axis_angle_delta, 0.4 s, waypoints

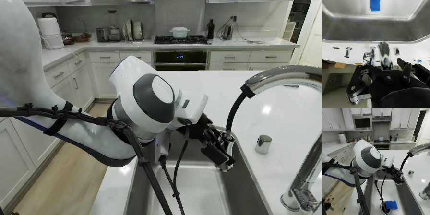R 629 -437 159, 43 -61 -66, 82 58 0, 88. Camera 243 -509 498, 70 52 -50, 59 -81 -2

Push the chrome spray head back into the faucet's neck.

position: 0.0 0.2 0.3; rotation: -0.43 -0.82 0.38 0.3
